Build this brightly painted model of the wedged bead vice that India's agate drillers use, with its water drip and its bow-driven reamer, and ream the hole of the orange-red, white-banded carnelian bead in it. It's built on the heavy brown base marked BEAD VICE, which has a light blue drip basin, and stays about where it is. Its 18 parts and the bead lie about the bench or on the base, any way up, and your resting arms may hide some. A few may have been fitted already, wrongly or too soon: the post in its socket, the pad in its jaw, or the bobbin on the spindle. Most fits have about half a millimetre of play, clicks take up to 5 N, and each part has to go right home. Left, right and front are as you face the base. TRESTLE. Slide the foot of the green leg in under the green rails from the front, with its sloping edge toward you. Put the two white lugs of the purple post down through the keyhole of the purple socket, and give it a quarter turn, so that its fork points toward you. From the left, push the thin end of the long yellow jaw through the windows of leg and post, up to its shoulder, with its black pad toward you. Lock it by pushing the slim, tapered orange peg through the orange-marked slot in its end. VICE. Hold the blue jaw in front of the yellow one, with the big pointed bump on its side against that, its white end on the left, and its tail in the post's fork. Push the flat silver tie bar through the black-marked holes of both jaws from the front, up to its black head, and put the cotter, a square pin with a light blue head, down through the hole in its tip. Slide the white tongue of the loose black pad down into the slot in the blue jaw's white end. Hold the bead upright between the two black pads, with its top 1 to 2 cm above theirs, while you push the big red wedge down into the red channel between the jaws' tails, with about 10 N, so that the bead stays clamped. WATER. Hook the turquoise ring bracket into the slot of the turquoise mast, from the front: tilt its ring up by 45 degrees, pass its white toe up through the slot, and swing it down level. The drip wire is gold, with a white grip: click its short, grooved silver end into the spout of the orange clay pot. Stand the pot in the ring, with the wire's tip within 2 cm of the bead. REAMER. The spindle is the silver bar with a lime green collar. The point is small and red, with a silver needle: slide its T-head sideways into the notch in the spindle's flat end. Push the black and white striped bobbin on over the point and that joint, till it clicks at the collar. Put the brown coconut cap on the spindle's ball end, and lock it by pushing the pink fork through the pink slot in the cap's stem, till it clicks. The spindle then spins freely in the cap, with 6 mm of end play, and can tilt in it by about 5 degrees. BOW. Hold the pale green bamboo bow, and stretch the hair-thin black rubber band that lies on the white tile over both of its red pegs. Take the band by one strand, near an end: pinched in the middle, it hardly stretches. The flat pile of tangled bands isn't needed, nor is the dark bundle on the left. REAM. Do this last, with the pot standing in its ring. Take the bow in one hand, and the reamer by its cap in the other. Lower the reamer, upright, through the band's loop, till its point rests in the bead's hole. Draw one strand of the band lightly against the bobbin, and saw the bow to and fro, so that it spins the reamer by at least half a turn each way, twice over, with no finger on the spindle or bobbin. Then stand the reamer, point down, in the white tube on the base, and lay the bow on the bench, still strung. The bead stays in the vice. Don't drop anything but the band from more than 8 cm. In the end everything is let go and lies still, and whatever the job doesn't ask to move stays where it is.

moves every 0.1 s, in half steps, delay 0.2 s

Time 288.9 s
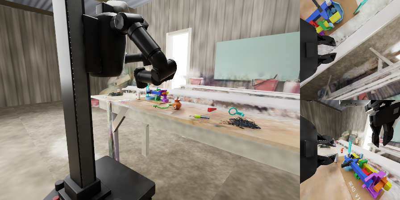C510 R482527584498538592519591463030e516498445 L542517609545583534588452503027e427466584

L557440491576548492500e496478513
L551452470573552497500e494478513
L543466455569552501500e494478513
L532482445562550505500e494480511
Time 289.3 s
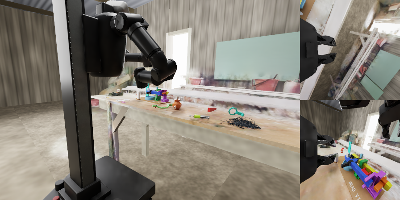C510 R482527584498538592519591463030e516498445 L555503611566552555575459448027e427461587

L523498441556548506500e494480511
L514510443548542507500e494482509
L505520448541536511500e496484509
L500522457532530510500e495488507
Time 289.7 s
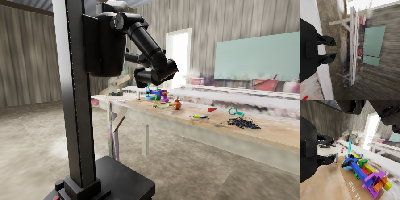C510 R482527584498538592519591463030e516498445 L562498600584530546550492414027e426457589

L497520472524522508500e497490505
L497516484513512504500e498494502
L499508492504504501500e500498500
L499502496
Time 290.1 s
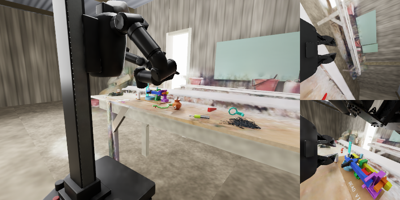C510 R482527584498538592519591463030e516498445 L562502592590526535532514406027e425455590

hold
hold
hold
hold
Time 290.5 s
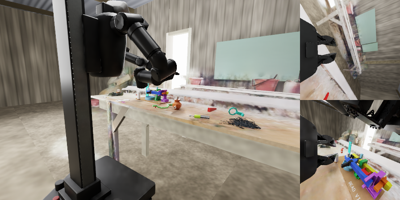C510 R482527584498538592519591463030e516498445 L562502591590526534531515406027e425455590

L502492498502502500500e500498500
L506476491503508493500e494498503
L513456483506514487500e489500508
L514434475507520482500e484502511
L513416463510528478500e476502515
L506400456514532475500e472502515
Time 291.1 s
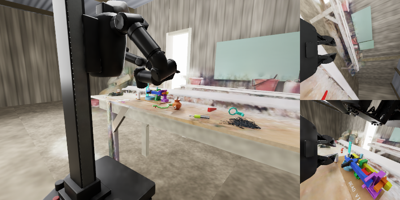C510 R482527584498538592519591463030e516498445 L564496588594519528525517405027e424455591

L494394448520536474500e467502518
L482386438525540471500e465502519
L467392433529542472500e461502518
L454402427536542475500e459502518
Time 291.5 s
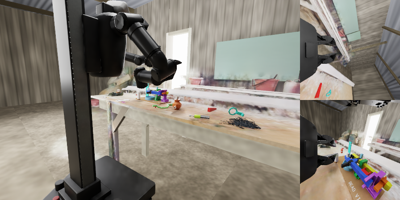C510 R482527584498538592519591463030e516498445 L564475577600499503503528404027e418455595

L440416428542542476500e457502518
L428434430547540479500e454500517
L421460437550536485500e452500517
L418482444552534486500e454500515
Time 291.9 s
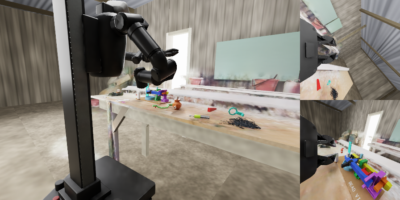C510 R482527584498538592519591463030e516498445 L553456560594486467481557420027e410455598

L421502458555530490500e457500512
L428524475556522494500e457498510
L435530488554518496500e459498510
L443540499549516501500e465498507
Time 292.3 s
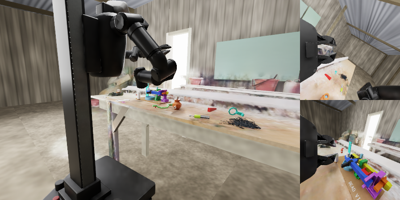C510 R482527584498538592519591463030e516498445 L537456548581498442470585456027e401455601

L453538511543510500500e469498506
L463534517535506500500e474498505
L472526513525504501500e480500502
L486514511514502501500e490500502
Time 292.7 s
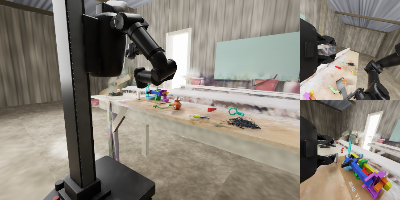C510 R482527584498538592519591463030e516498445 L525465548575520437468594492027e394454603

L494502503e496500501
hold
hold
hold
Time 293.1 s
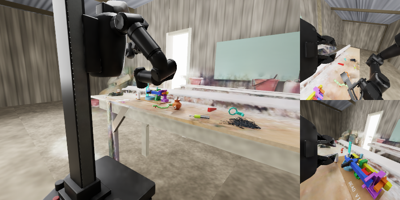C510 R482527584498538592519591463030e516498445 L523467549574527438467594501027e392454603

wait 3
L499508504502500502500e498502500
L497526515511498502500e494504499
L494550534519496503500e487508498
L487576551526494507500e484514499
L482598568532492510500e479516498
L475614584537492513500e475518497
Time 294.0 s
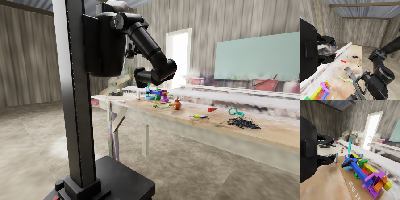C510 R482527584498538592519591463030e516498445 L521475554574535443465593511027e390455603

L464628602542490517500e471520495
L453636621546488520500e466522494
L438640634551488523500e464522492
L425636642552486527500e464520492
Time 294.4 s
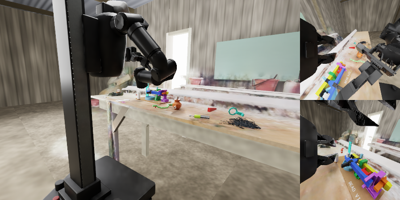C510 R482527584498538592519591463030e516498445 L515500573572558462454581536027e385459602

L412628649550486529500e464518491
L402616651550486529500e464518491
L394602650548486530500e466516490
L389586637544488530500e468512492
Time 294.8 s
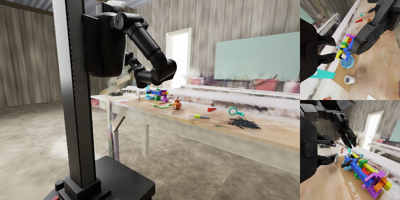C510 R482527584498538592519591463030e516498445 L499528604560580496436551558027e378463600

L391566626540488529500e472510491
L400550608533488526500e476508492
L417534587526490522500e480506493
L436522563521494516500e487504494
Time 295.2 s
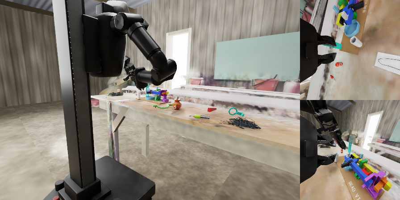C510 R482527584498538592519591463030e516498445 L477544632541587529424516563027e371465599

L462512536512498510500e491504498
L486506511e498502498
hold
hold
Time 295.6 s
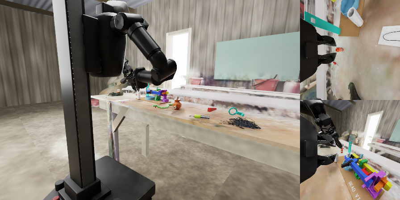C510 R482527584498538592519591463030e516498445 L466548644531586541421500561027e369466598

hold
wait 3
L505510503500500500518
L508518509500500500518
L510522508500500500513
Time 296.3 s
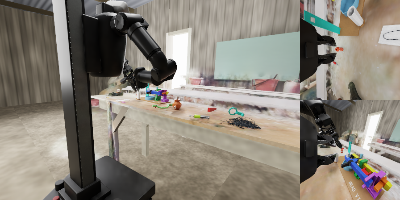C510 R482527584498538592519591463030e516498445 L466548644531586541421499561029e369466598

L507520507500500500505
L507516505
L502510502
L502510502
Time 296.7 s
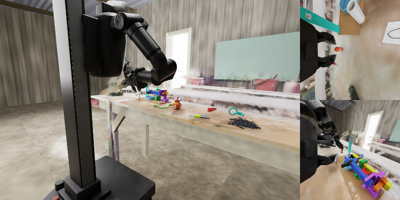C510 R482527584498538592519591463030e516498445 L467552646531586541421499561045e372467598

L504512501
L504514501
L504512501
L503510504
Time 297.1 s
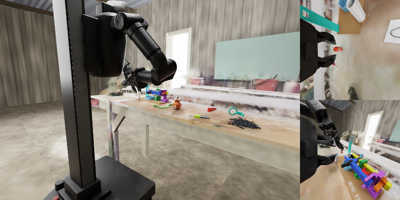C510 R482527584498538592519591463030e516498445 L468553647531586541421499561045e373468598

L502506502
hold
hold
hold
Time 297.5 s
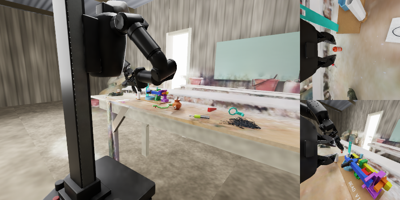C510 R482527584498538592519591463030e516498445 L468555648531586541421499561045e374469598

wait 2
L500500500500500500465
L500500500500500500465
L500500500500500500473
L500500500500500500485
